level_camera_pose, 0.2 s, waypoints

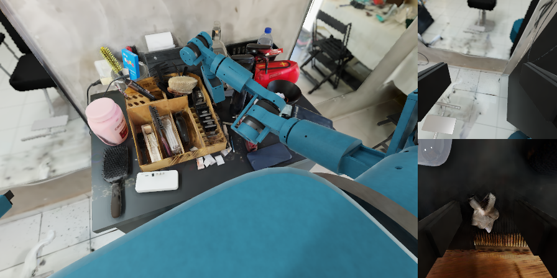R 48 625 666, 19 98 10, 33 3 -94, 55. L -636 607 199, -37 64 67, 87 -1 49, 72. Base. Head -30 54. Camera 649, 2 81 59, 100 -2 0
R512656416519598510533503406055 L341652300463564567587499549072 B500500500 E500500

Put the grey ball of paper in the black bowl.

R512657416519598510533503406054 E501499
